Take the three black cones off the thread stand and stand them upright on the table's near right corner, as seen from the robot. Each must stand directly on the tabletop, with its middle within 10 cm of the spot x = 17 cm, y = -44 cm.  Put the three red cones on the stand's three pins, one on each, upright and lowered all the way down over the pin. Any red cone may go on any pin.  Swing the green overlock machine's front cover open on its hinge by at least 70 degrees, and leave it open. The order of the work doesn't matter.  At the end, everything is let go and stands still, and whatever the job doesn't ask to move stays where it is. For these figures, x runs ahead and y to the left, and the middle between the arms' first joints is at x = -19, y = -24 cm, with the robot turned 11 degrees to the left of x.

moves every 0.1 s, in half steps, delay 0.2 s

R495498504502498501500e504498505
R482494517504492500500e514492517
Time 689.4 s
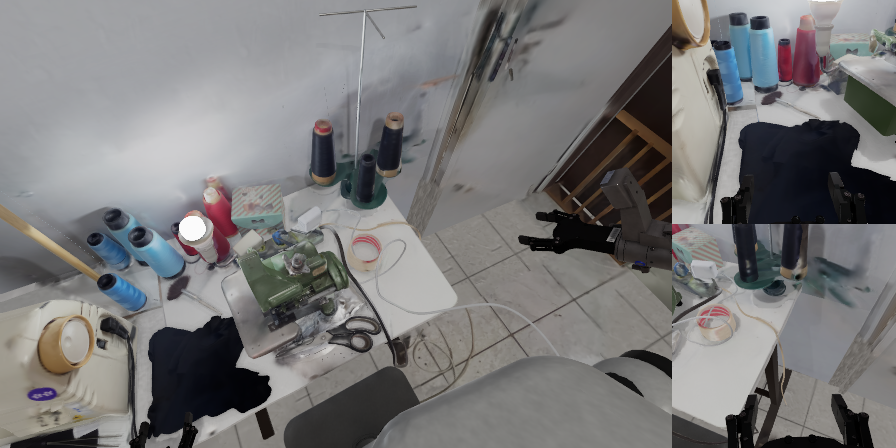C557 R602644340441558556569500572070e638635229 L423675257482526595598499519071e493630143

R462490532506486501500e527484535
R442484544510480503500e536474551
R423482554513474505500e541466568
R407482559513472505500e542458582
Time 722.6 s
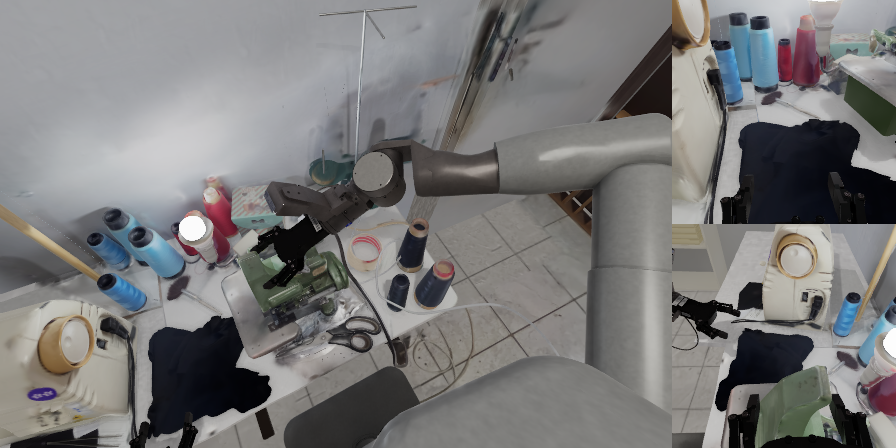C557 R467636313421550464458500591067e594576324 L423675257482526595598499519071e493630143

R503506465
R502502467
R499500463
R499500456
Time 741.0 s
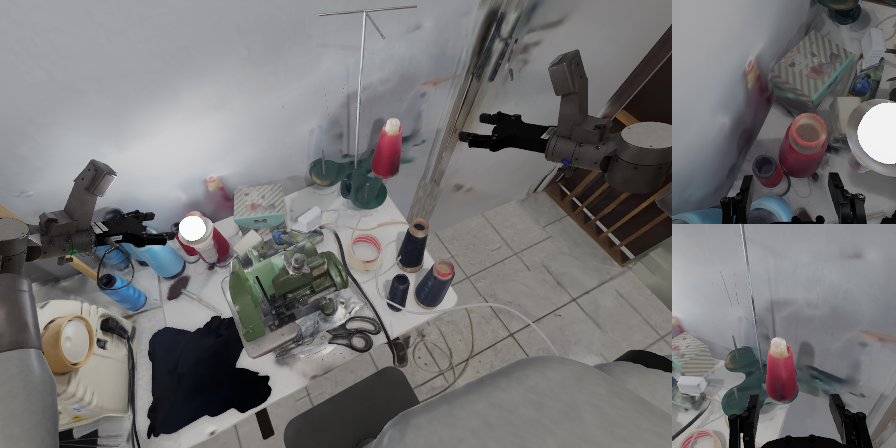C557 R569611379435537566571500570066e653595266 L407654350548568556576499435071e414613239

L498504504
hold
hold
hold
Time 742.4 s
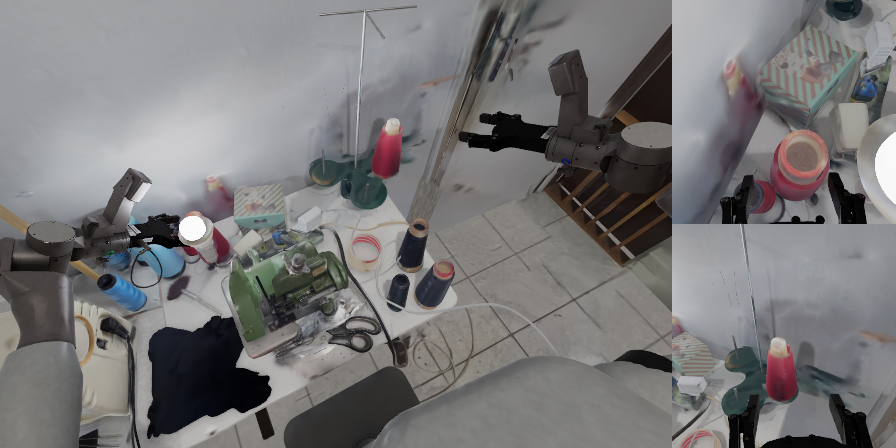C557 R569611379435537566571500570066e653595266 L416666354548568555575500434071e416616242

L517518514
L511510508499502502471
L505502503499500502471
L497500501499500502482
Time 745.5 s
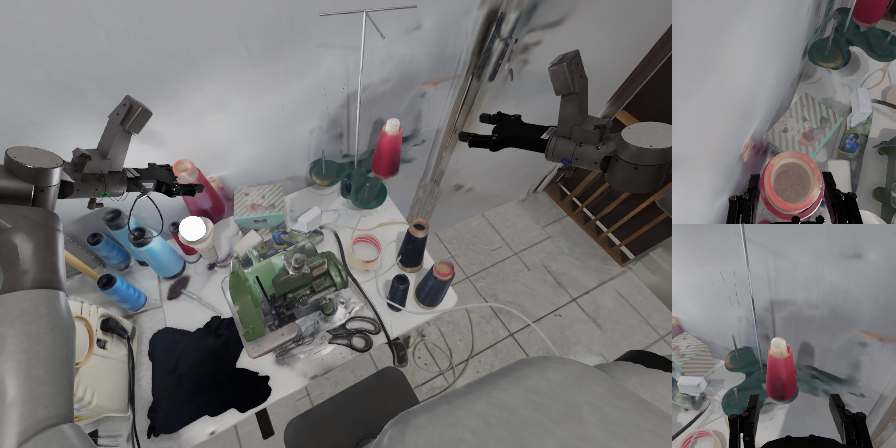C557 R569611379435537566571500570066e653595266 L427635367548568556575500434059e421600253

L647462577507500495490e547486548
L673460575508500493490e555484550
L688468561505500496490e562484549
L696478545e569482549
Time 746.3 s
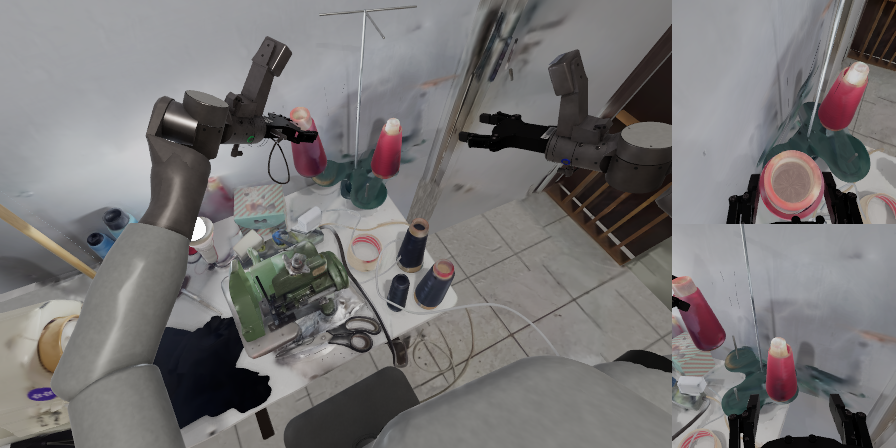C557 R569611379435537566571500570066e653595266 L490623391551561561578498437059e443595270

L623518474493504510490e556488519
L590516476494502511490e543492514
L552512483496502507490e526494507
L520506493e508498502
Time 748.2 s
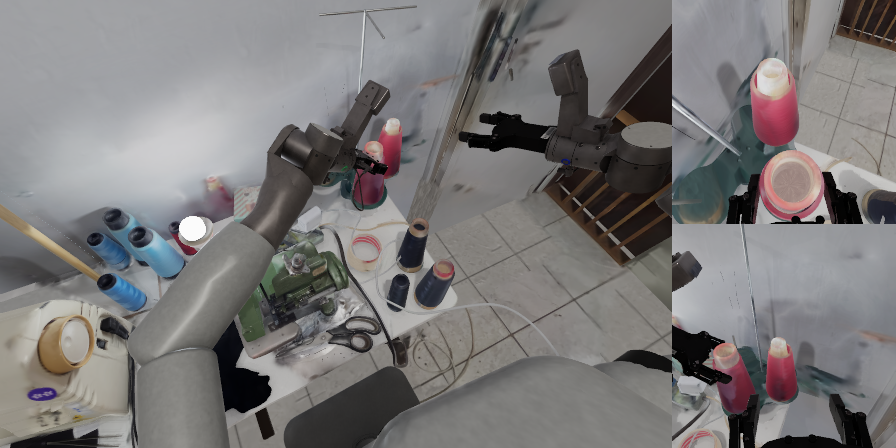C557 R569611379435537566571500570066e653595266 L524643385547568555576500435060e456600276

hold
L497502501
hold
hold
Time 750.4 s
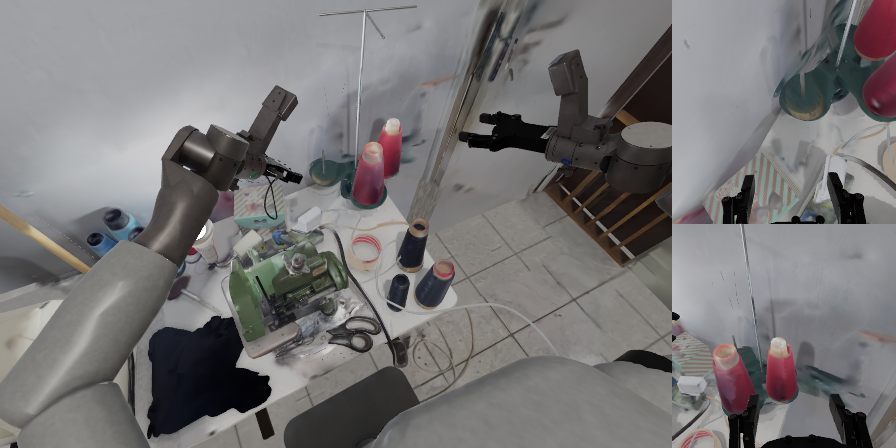C557 R569611379435537566571500570066e653595266 L470644379524579557584512448069e432592263

L301526447485474519500e471490469
L350520446487484516500e479490475
L388512464494484511500e482494479
L479500493
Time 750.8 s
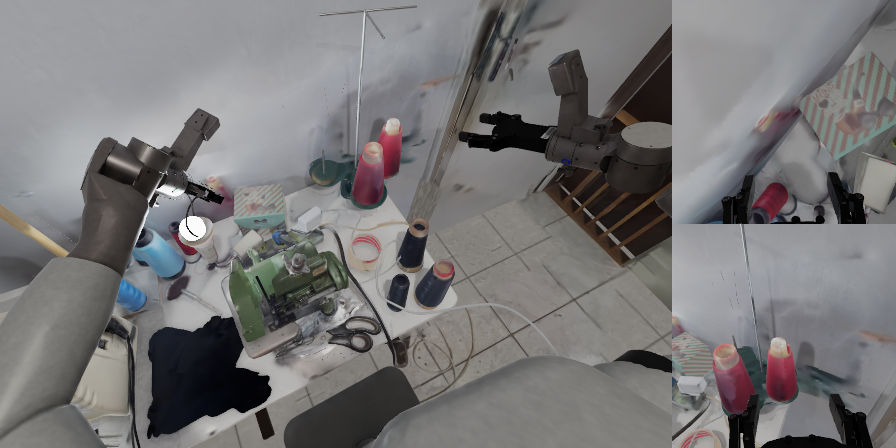C557 R569611379435537566571500570066e653595266 L420653369498587549590523462069e425589257

L505498503
hold
hold
hold
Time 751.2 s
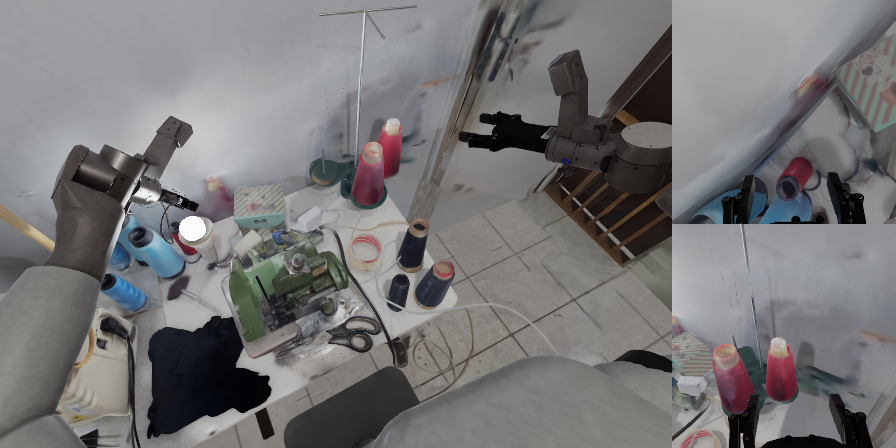C557 R569611379435537566571500570066e653595266 L412654367494588548591525466069e423589254

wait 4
L487522491496508500500
L471546482490514501500
L456560476486512504491
L458562477486514504491
L468558483491510504492
L475556487494504503500
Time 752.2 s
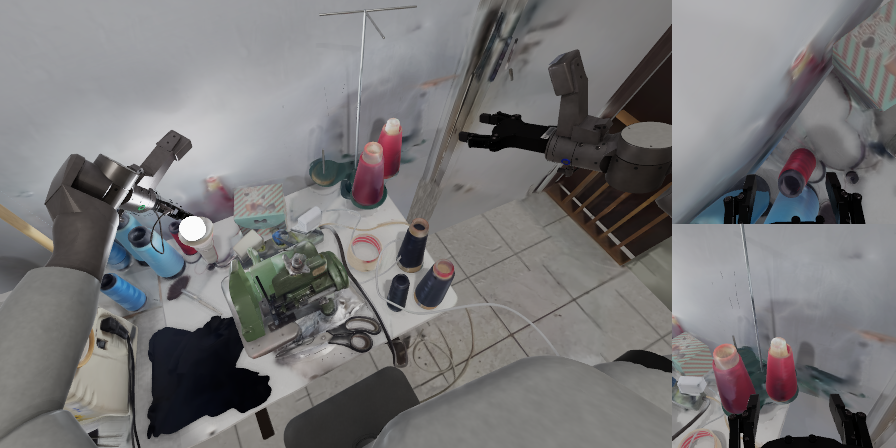C557 R569611379435537566571500570066e653595266 L407662364498591542587523455064e424591256

L490552493
L496548495
L499542497
L501534498
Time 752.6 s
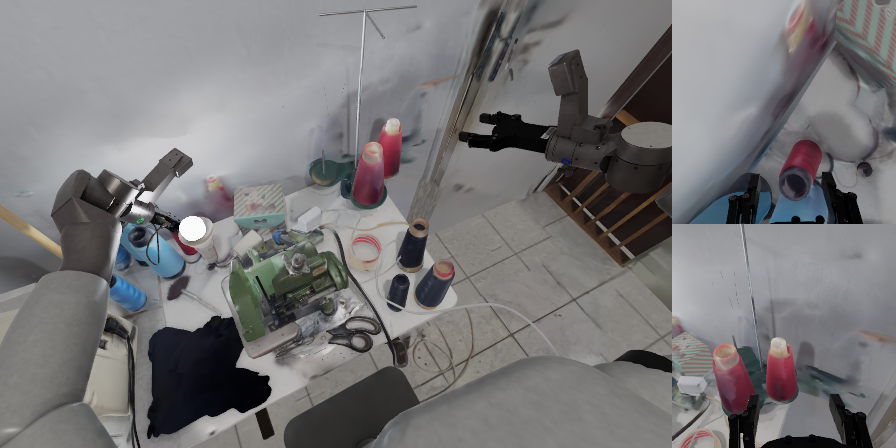C557 R569611379435537566571500570066e653595266 L403672362498592539584523451059e426595258

L500520500499500497462
L502506501501500498462
L500502500500500500475
L501502498500500500482
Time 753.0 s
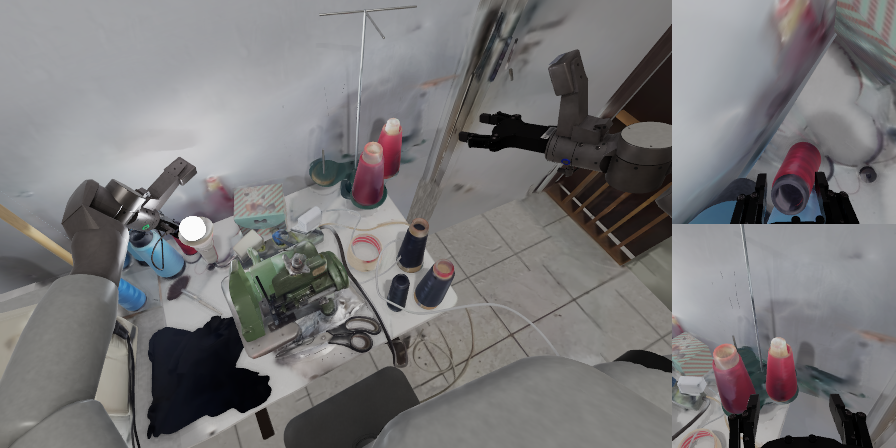C557 R569611379435537566571500570066e653595266 L403677362498592539584522451042e426598259

L498500499500500500482
L499500497500500500482
L498478499
L498454499
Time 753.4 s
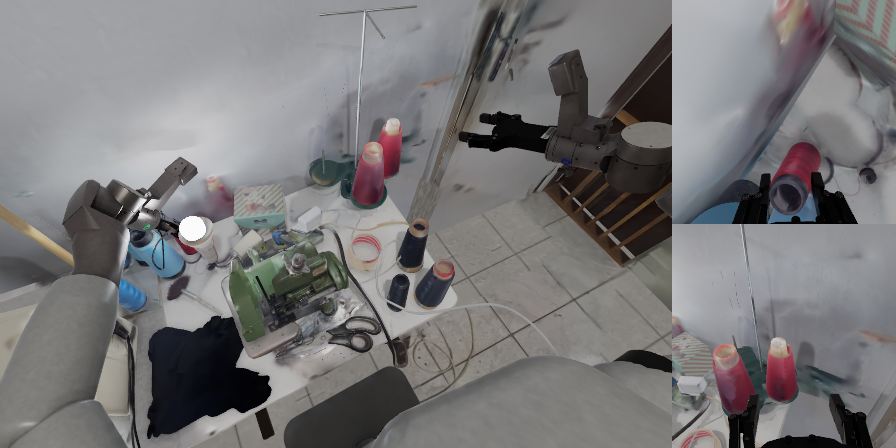C557 R569611379435537566571500570066e653595266 L403677362498592539584522451039e426598259

L496438503
L495438502
L499426502
L504412502
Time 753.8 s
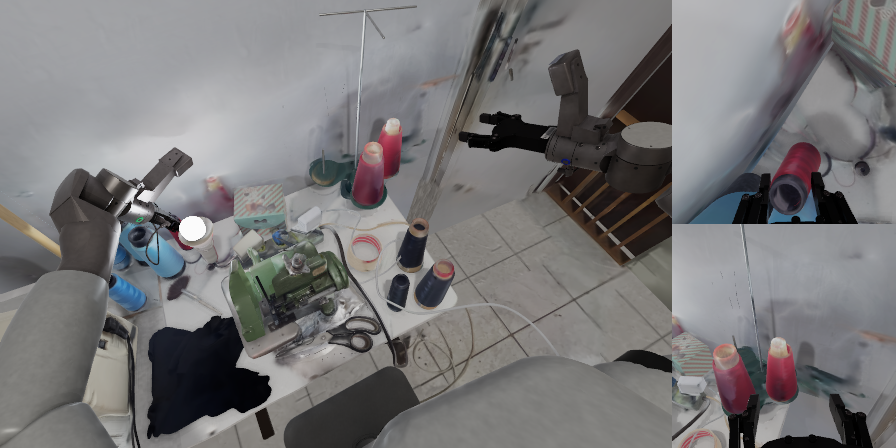C557 R569611379435537566571500570066e653595266 L404668362499592539584522451039e426592258

L507402504
L509402505
L506440506
L500478504
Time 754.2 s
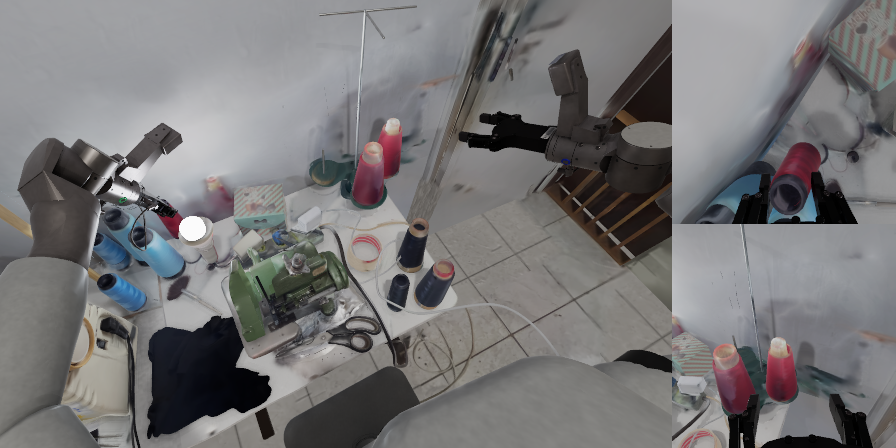C557 R569611379435537566571500570066e653595266 L405652362499592539585521451039e426586257

hold
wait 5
L529500509
L558498518
L580496525
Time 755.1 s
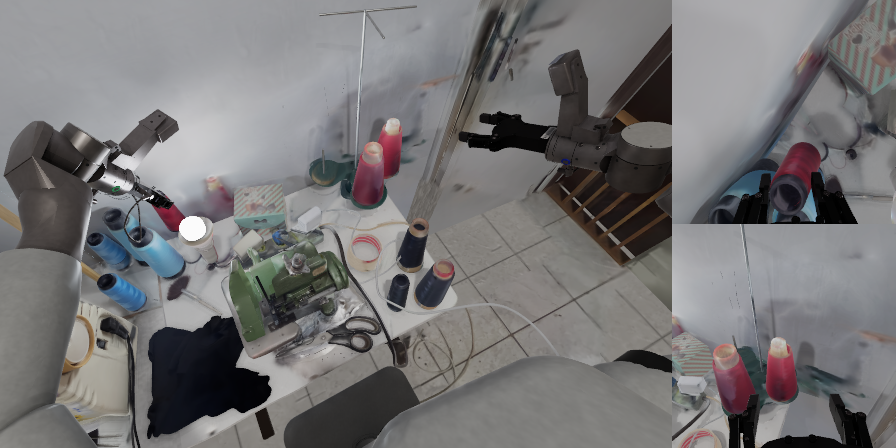C557 R569611379435537566571500570066e653595266 L406647362498592539585523452039e428583257

L556494519
L552496517
L562496520
L578496524
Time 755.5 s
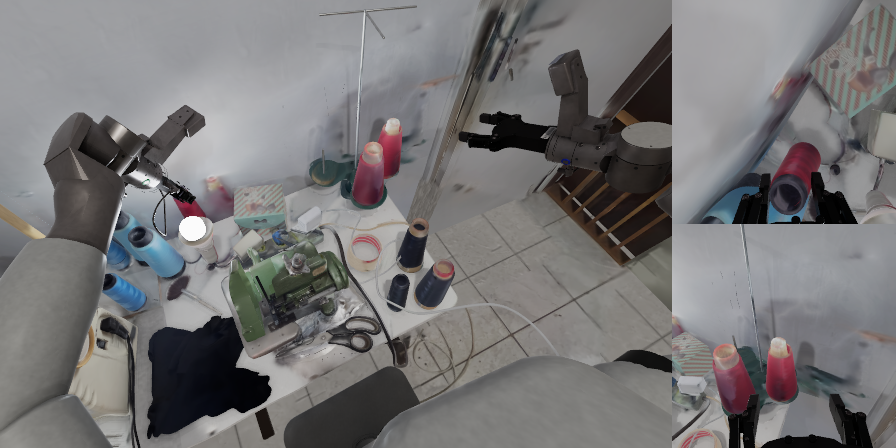C557 R569611379435537566571500570066e653595266 L417647366498592539584523451039e430582259

L557498517
L553498515
L563498518503500499490
L578498524
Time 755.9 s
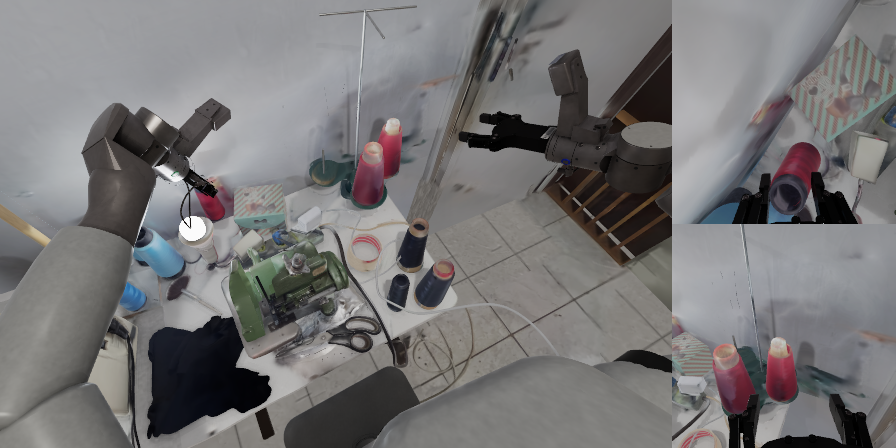C557 R569611379435537566571500570066e653595266 L429646369497592539584523451039e434582263

L558500515
L555500516
L560498519
L576498523
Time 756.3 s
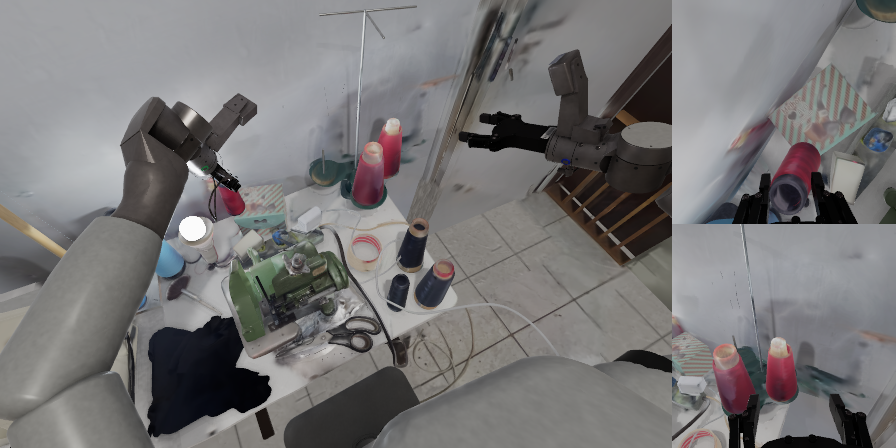C557 R569611379435537566571500570066e653595266 L441646373497592540584524451039e439583266

L555498516
L550508516e531498514
L558514518e538502518
L541510513
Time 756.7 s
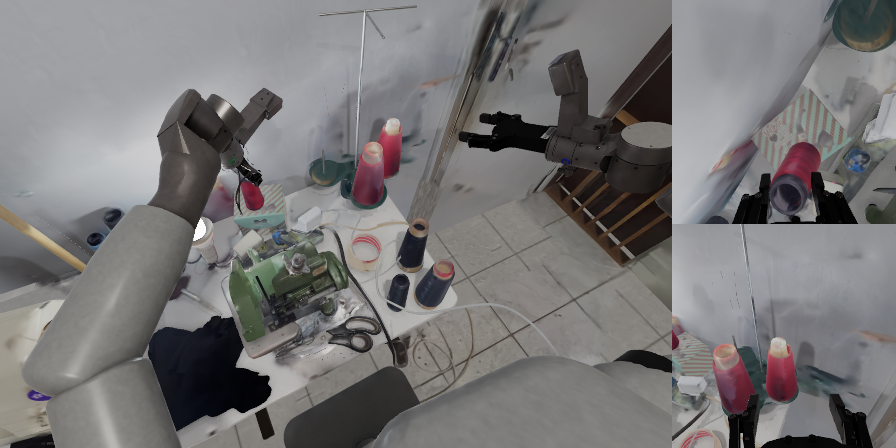C557 R569611379435537566571500570066e653595266 L453646377498592540584523451039e445583270

L516516504
L499524502
L503520499
L503510499
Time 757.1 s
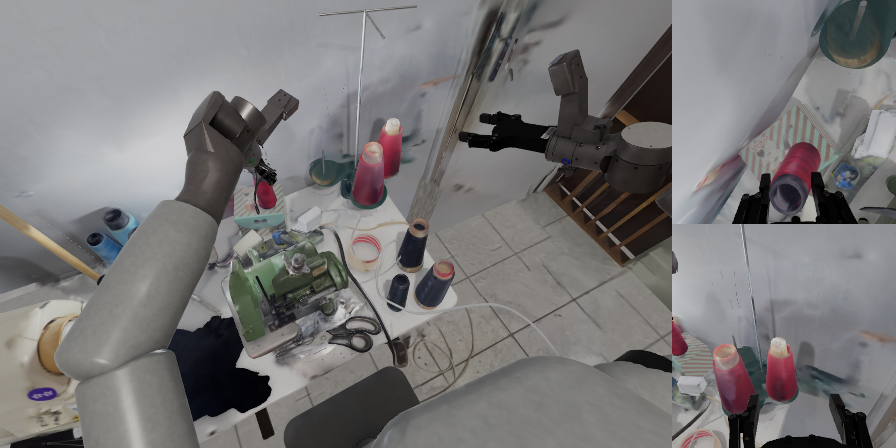C557 R569611379435537566571500570066e653595266 L459649379497592540584524451039e450584272

L502502501504500497523
L501502503502500496523
L501502498499500497517e503492499
Le503490499
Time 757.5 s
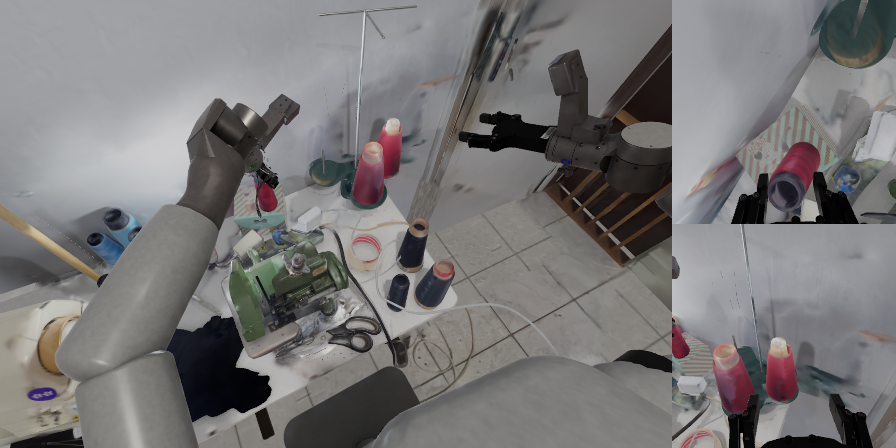C557 R569611379435537566571500570066e653595266 L460651379498591541584524451050e449586272

L496496503
hold
hold
L502502501512496491500
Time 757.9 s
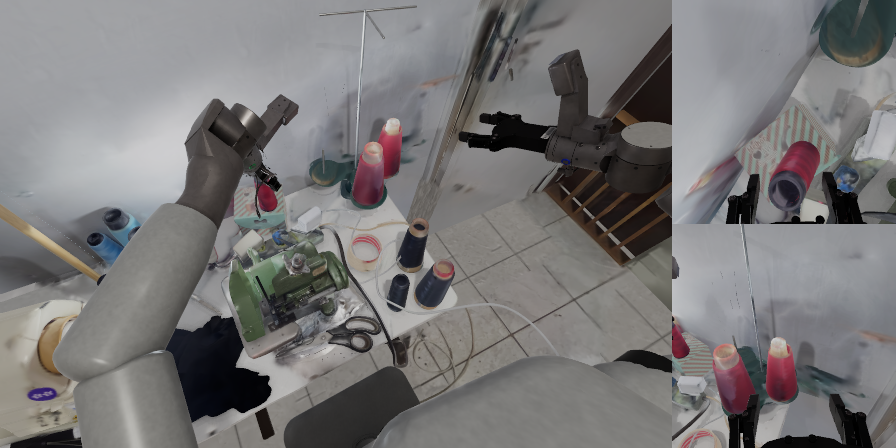C557 R569611379435537566571500570066e653595266 L459651379498591540584523451060e449585272

L502502501521494482500
L500506496522494476500
L504506497522492476500
L503508495522492476500
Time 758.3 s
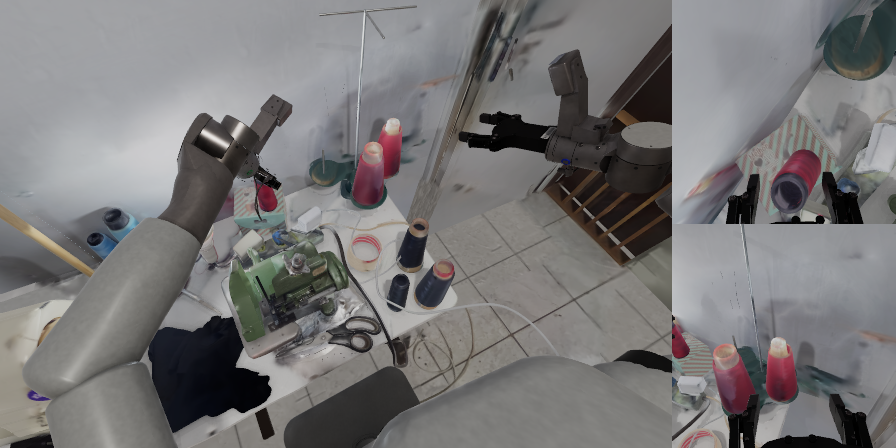C557 R569611379435537566571500570066e653595266 L459651380503586550587522457060e440588268

L503508495524494477500e444534456
L500508496524492477500e450532457
L497510494523492478500
L499512493521492477500
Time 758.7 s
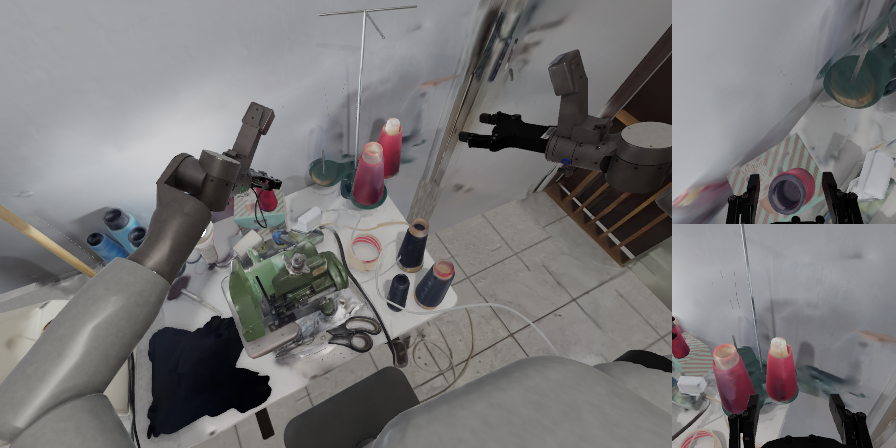C557 R569611379435537566571500570066e653595266 L460651380513574566593514465060e428597260

L500512496521492477500
L500510496523492478500
L498512495523492478500
L498512495512496486461
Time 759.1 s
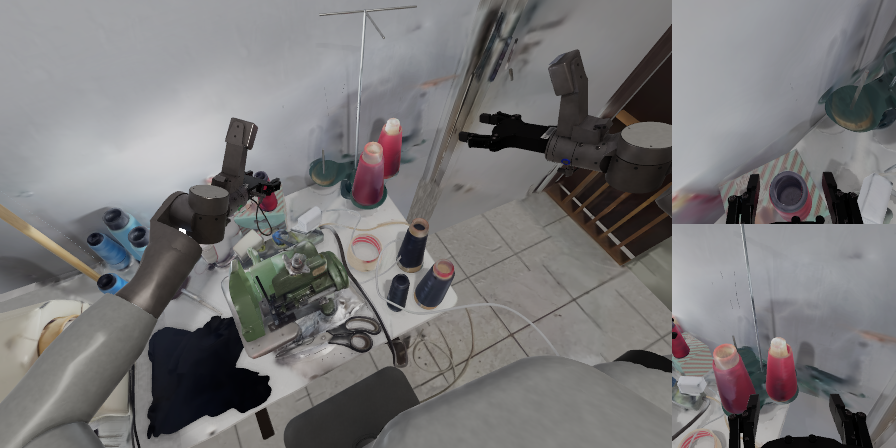C557 R569611379435537566571500570066e653595266 L460651381519558579596505473060e421605252

L498512495500500496461
L500500500500500500474
L497500501500500500485
L498500499500500500485
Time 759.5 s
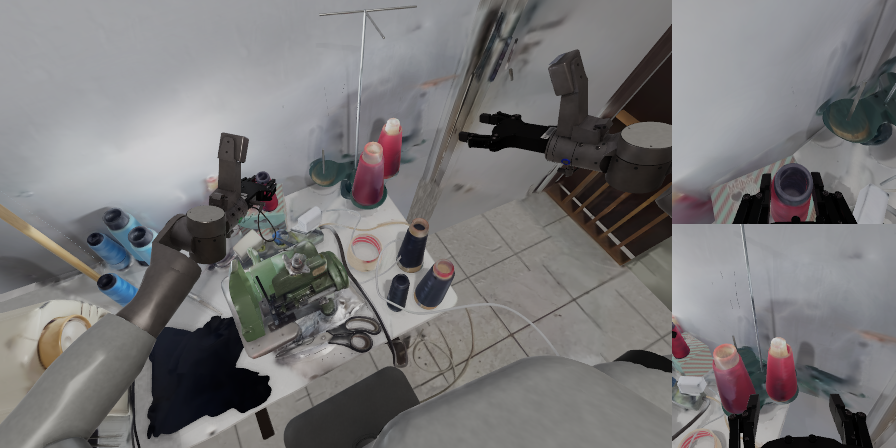C557 R569611379435537566571500570066e653595266 L460653380522550584597500475037e419610248

L497500501500500500485
L509454509
L522410519
L523424517
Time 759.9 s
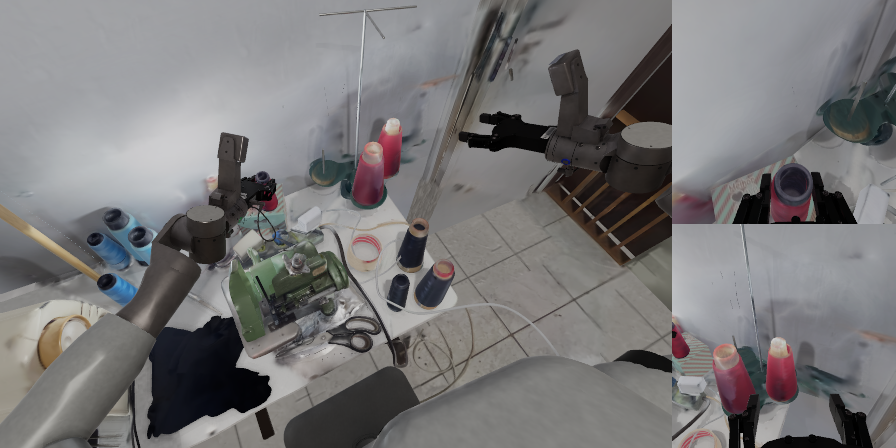C557 R569611379435537566571500570066e653595266 L460652380521551583597500475037e419609249

L510470507
L501506498
L501506498
L503504499
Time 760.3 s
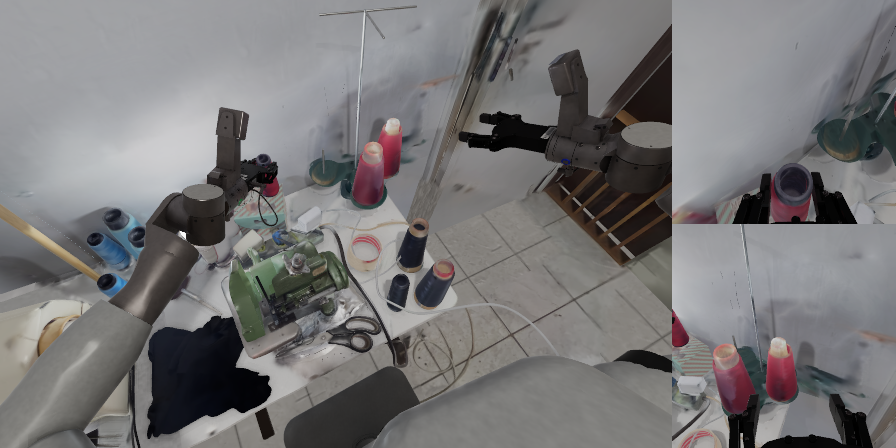C557 R569611379435537566571500570066e653595266 L462641382522550584597500475037e420605251

L503504499
L503504499
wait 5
L505498507e505498507
L521488528e521490528
L545470552498500499490e545480552
L567452570e568470568
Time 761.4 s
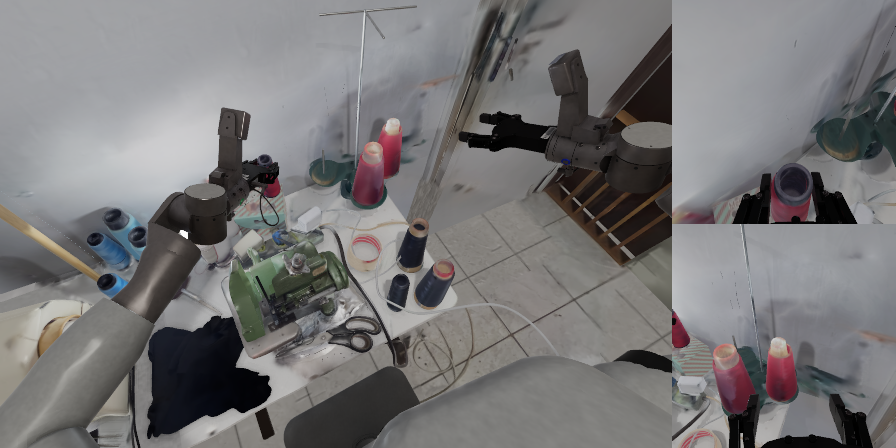C557 R569611379435537566571500570066e653595266 L464641384522550584597500475037e422605253

L582440579e584462575
L593436576502502501490e596456570
L595434565e600456559
L586436551504502502490e593462546
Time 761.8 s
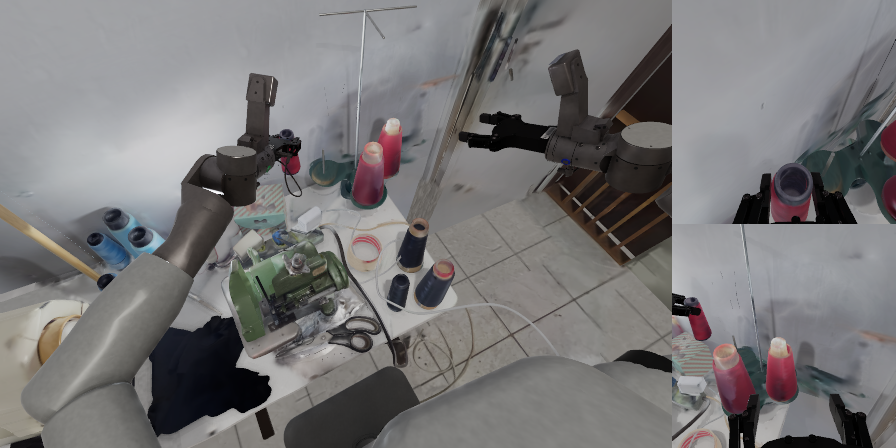C557 R569611379435537566571500570067e653595266 L478633397522551583597498475037e435599265

L571446536e577470530
L543466521e548480517
L516484509e519490506
L499494502
